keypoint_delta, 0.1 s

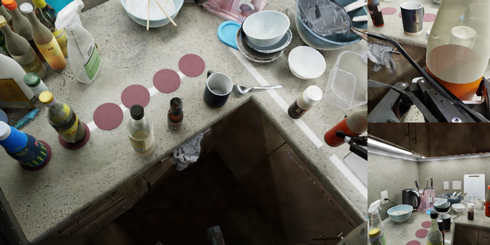R 498 714 296, -75 38 54, 58 0 81, 56. Camera 853, 7 92 38, 100 -7 0

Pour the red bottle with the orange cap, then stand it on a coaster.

R500500500523499531476500466
